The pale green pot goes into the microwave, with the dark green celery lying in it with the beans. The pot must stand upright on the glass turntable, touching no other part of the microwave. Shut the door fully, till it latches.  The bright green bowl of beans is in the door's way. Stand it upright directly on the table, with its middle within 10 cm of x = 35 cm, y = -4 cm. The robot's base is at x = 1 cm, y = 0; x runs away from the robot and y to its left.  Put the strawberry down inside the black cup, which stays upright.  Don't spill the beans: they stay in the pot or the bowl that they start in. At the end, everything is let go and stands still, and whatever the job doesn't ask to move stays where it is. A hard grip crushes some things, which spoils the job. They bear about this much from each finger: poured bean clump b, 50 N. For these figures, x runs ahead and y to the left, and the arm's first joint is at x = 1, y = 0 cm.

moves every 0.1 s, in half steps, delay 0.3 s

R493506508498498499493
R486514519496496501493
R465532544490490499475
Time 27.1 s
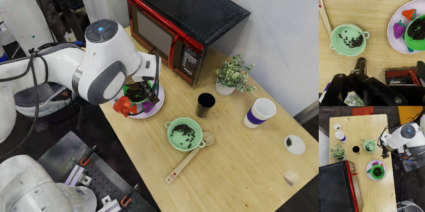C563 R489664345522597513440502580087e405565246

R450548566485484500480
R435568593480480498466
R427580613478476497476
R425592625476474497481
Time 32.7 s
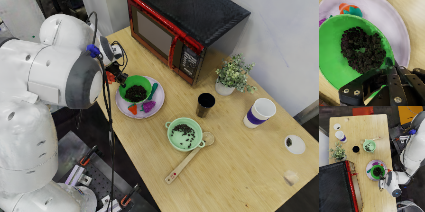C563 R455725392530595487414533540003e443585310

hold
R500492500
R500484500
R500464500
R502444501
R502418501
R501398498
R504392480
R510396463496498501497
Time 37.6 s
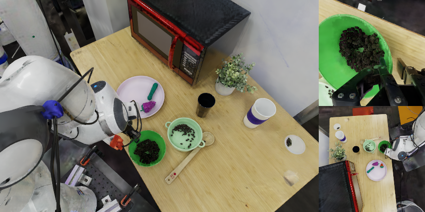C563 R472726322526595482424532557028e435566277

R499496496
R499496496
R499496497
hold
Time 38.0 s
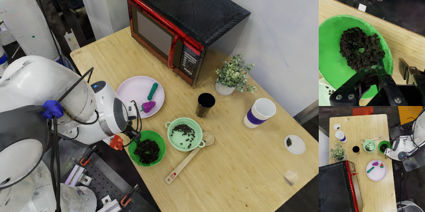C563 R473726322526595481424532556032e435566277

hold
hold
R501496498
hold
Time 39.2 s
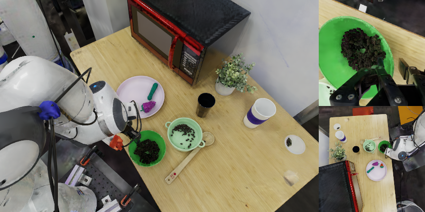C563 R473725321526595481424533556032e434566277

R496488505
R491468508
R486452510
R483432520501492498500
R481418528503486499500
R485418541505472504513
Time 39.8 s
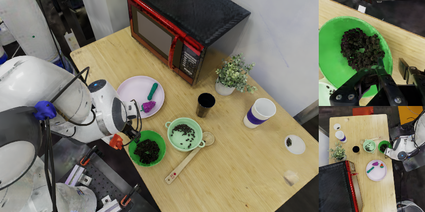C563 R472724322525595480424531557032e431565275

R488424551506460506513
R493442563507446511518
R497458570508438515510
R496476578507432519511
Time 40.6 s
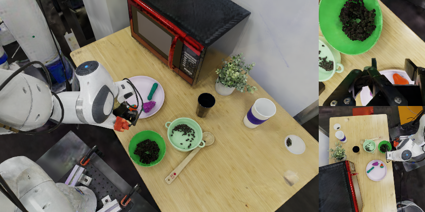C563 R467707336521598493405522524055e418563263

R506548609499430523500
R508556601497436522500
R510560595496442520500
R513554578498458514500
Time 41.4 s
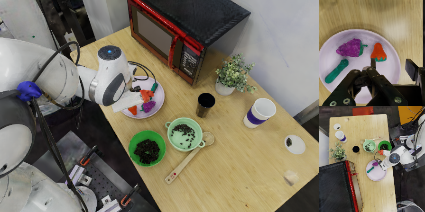C563 R464711359502600501408502460056e430565278

R511514518
R512514516
R510514516
R510514514
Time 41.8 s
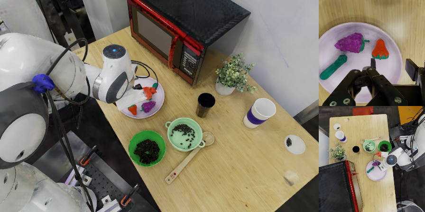C563 R464713361500600501411500455056e432567282

R508512509
R506508506
R503504503
hold
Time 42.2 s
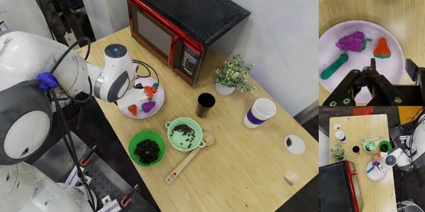C563 R465714362500600501411500455056e433567283

R498496499
R499496497
R499496497
R501496496
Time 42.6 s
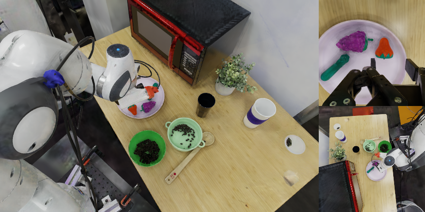C563 R465715363499600500410499455056e434568285

R501496496
R501496496
R501496496
R501496496
R501502496
R501512496
R501532496
R503550497
R503570497
R504582499
R504578499
R502568501
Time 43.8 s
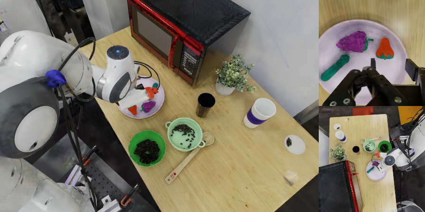C563 R466717363500600501410500455056e435569286

R503550505
R501536509
R501522511
R503516511
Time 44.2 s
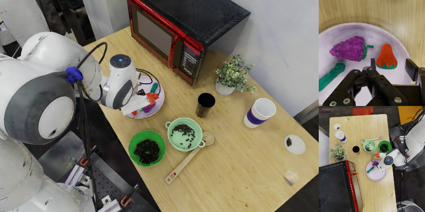C563 R466726362499600501411500455056e439572292

R501514511
R501514511
R501514511
R501514509
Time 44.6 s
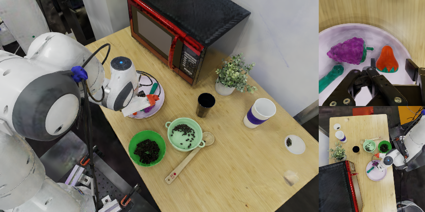C563 R466728362499600501411500454056e440573293

R500510506498502499460
R501506504498502499460
R499502502500502500460
R500498500500500500460
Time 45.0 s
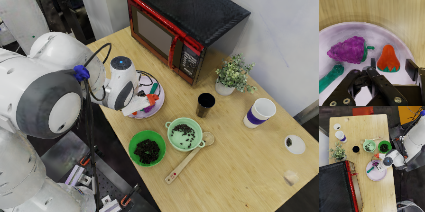C563 R466729363500600501411500455055e440574294

R499498497500500500461
R499498497500500500461
R499498497500500500461
hold
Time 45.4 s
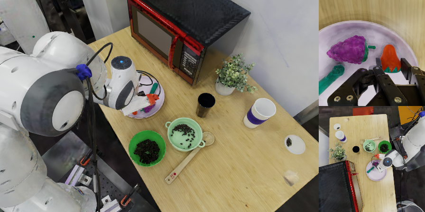C563 R466730363500600500410500456039e441574295

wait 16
R499490497
R501482498
R503460499
R504442499
R520416496497504501490
R535398494497506501490
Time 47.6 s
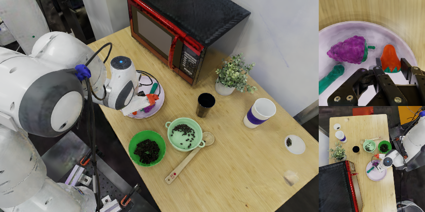C563 R466729363500600501410500456039e440574294

R566386491499510504490
R592382493499512504490
R619390496499514504490
R635400497501516504490
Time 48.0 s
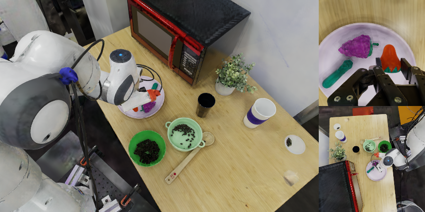C563 R469719363501600501409502458039e437570288

R645418500500516506490
R651432501500516506490
R656442505498516508490
R660450511498518508490
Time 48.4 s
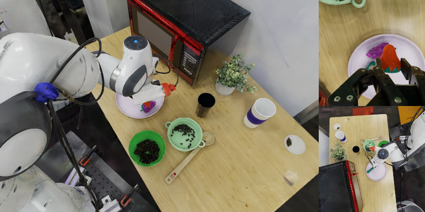C563 R486703362503600501406503467039e435567280

R663460516498518508490
R666468519499516510490
R668488519499516510490
R670504520499516510490
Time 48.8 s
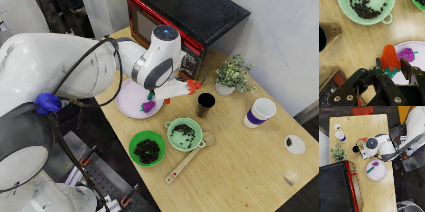C563 R509691359504600501402504478039e439567279

R657526520499514508490
R644540522499512508490
R610544522499508508490
R583542522499504508490
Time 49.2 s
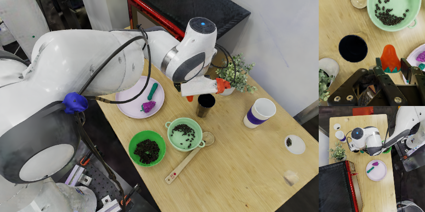C563 R532686358504600501401504490039e448572284

R552530523501500509490
R529520520501498509490
R515512517501496509490
R510510514501496509490
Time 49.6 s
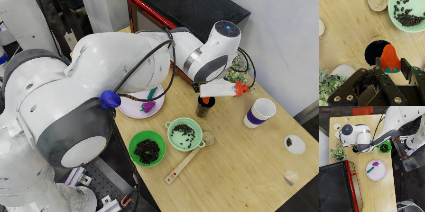C563 R547690359504600500400504496039e457578289

R509510511501496509490
R507512511502496507490
R510512509502496507490
R508510507
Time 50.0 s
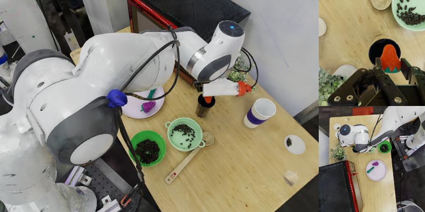C563 R549691360503600500400503497039e459580291

R506504506
R503500505
R499496504
R496496501
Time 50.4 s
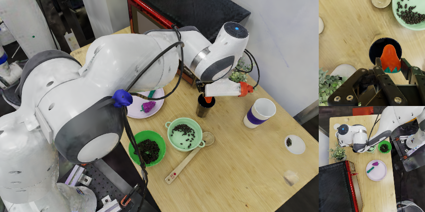C563 R550692360500600500400500495039e461582292

R496496499
R497498497
R497498495
R497498495
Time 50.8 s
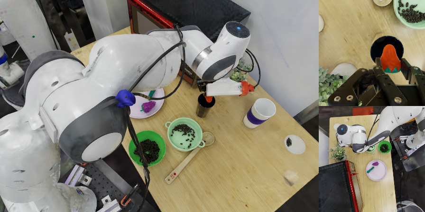C563 R551692361499600501400499495039e462583292

R497498497
R495498496
R495498496
R495498496
R495502496
R495508496
R495520494
R497530495
R499542496
R505552497
R510554501
R511554504
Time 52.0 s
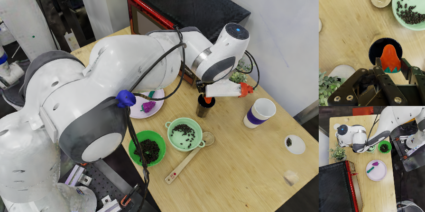C563 R550694360498600500400498495039e462583292

R513548506502500494490
R512540508504500495490
R512530510504500495490
R510524507
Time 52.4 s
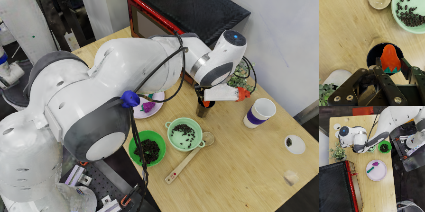C563 R549700359497600499400497495039e463584293

R510518507
R510516507
R510514507
R510514507
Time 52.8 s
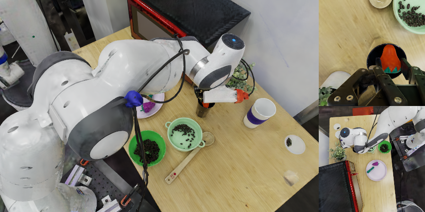C563 R549703359498600499400498495039e464585294

R510514507
R509514505
R505510504501500498514
R503504503501500498506
R501500503500500500506
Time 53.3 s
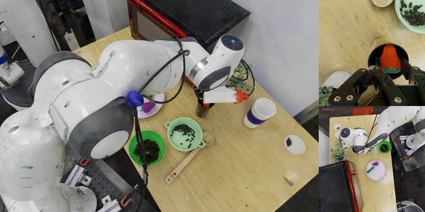C563 R550704360499600500400499495039e464585294

hold
hold
hold
hold
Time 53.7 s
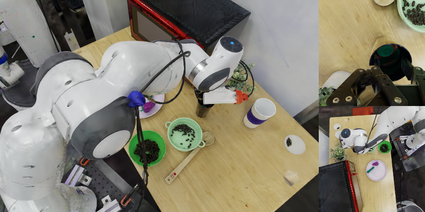C563 R550705360500600500400500495044e464586294

hold
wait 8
R499492497500500500489
R499482497500500500489
R491464501500500500491
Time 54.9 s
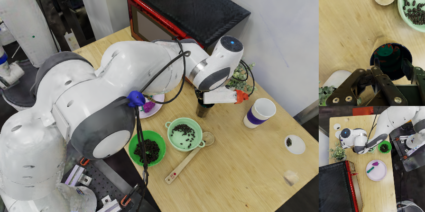C563 R551705360500600501400500495044e464586294

R482448503499502502500
R455444515499508502500
R428446528498512499500
R392470543498520499500
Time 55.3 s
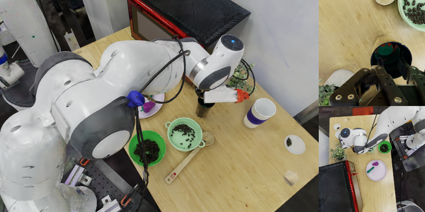C563 R551703361500600501400500495033e464585294

R360496552498526499500
R343524553496530499500
R341540553497530497500
R348554550498530493500
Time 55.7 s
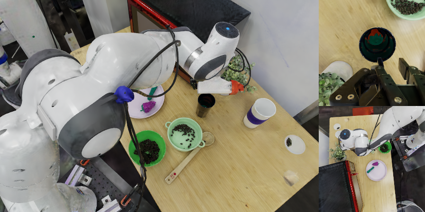C563 R542696367499600502400499500033e459582294

R355562547498530493500
R363572543499530491500
R369578543499530491500
R387578540499526491500
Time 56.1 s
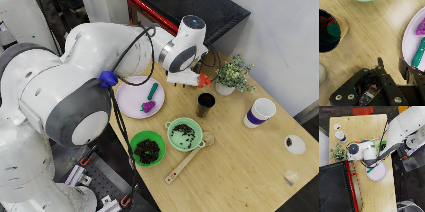C563 R518702379496600501401496514033e452580297

R403580536499524491500
R433566527501518492500
R457554518501514492500
R483534507501510492500
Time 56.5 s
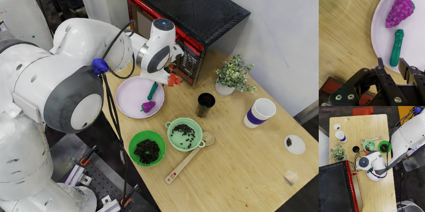C563 R497712387496600500404496527033e448580301

R500518500501506492500
R507510498501504492500
R508506496501502492500
R508506496501502492500
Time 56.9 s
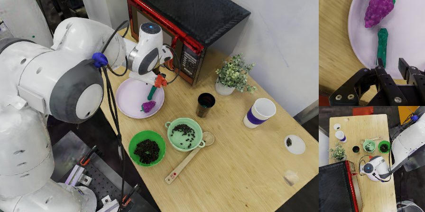C563 R488719390496600500406497533033e446583305

R508506496501502492500
R506506495502502494500
R502506494
R501504496
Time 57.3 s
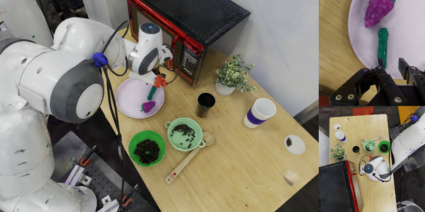C563 R489719391498600500406498534033e446583305

hold
hold
hold
hold
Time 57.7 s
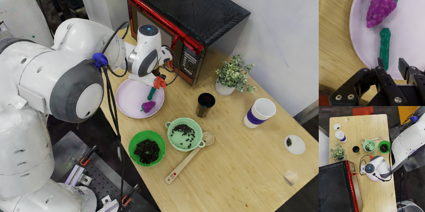C563 R490720390500600500406499535033e446583305

hold
R500506500
R501514498
R501534498
R501554496500498500500
R503570497
R503580497
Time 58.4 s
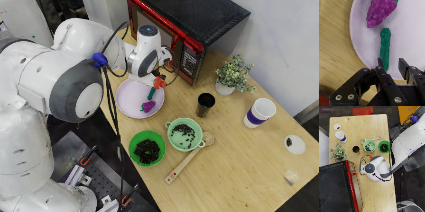C563 R490720390500600501406500535033e446583306

R504572499
R506560502
R507540504
R508524509
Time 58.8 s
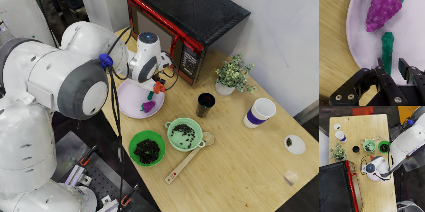C563 R489729389500600501406500535033e448586308

R508512509
R507508511
R507506511
R507506511
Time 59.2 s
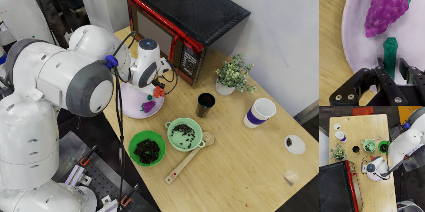C563 R489734388500600500406500535033e449589311

R507506511
R507506511
R508506509
R506506506
R503506503499498502466
R502504501499498502466
R501500498499498502469
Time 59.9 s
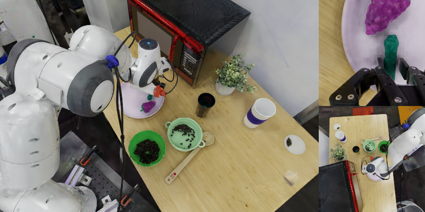C563 R490735389500600501406500535033e449590311

R499500497499498502477
R497500497497498501478
R497500497497498501478
R497500497
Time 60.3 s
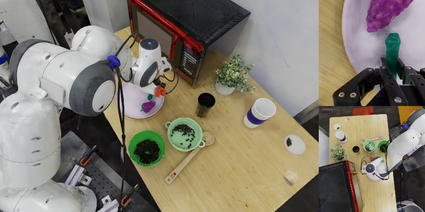C563 R490735390500600501406500534022e450590312

R497500497
R497500497
hold
hold
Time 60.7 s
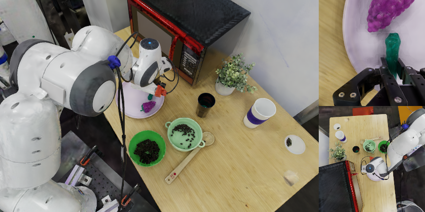C563 R490735389500600501406500534022e450590312

hold
hold
hold
R498492499
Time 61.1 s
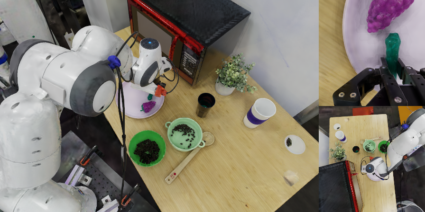C563 R490735389500600500406500533022e450590312

R498484499
R499464497
R501444498
R508414488501506498490
R514392475501508498490
R530384446500516500490
R538384420500522500490
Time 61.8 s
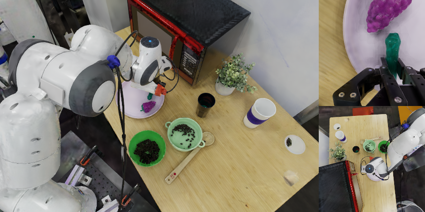C563 R490733389499600499406500533022e450589311

R551404386500524500490
R557424365500526500490
R559448353502520501490
R561464347504516499490
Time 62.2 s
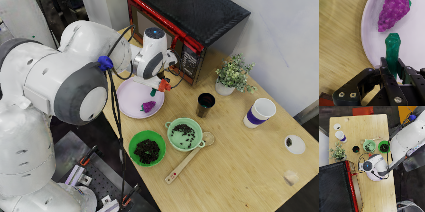C563 R496720385499600498407500538022e448583304

R561476347506512500490
R562482352509510499490
R564486359511510497490
R564490363511512497490
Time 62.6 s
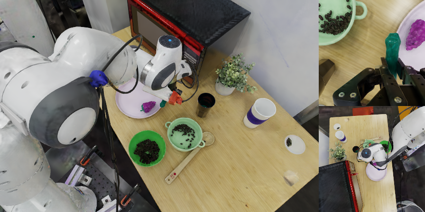C563 R508714364499600496411501546022e448576294

R557492380511512497490
R552492395509512497490
R536492427510510495490
R523490453510508495490
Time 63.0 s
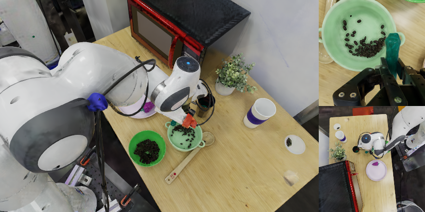C563 R520714342498600496413501550022e450573286

R507488479510504495490
R498486493510504495490
R496486501510504495490
R496484501510504495490
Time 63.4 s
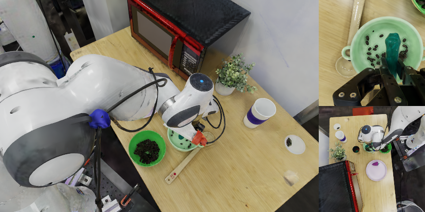C563 R527715329498600496415500553022e452573283

R496484501508504494490
R496484501508504494490
R494486498508502496490
R494490498
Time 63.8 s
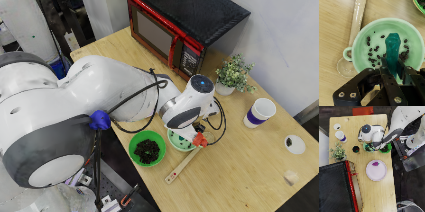C563 R528715329498600497415500553022e452573282

R496494499
hold
R499502504
R501504504
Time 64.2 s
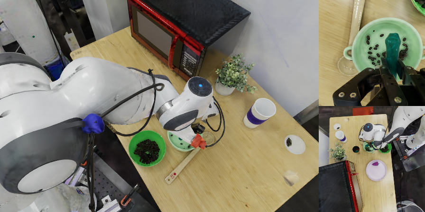C563 R527713329500600500416500554022e450571281

R501504504
R503504503
R504504501
R504504501
